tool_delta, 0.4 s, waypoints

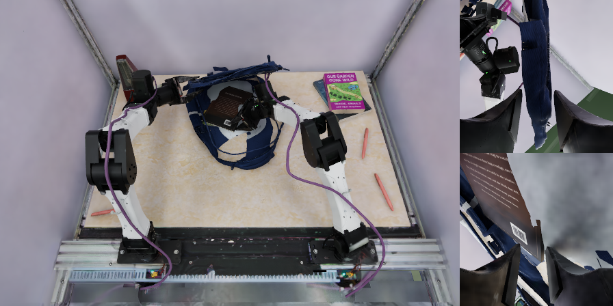R -8 930 639, -63 72 30, 64 69 -33, 31. L -137 721 661, 76 27 60, -26 -72 65, 40. Camera 956, -3 88 48, 100 3 0

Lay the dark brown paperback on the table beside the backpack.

R489485490501499499502 L500500501501499500475
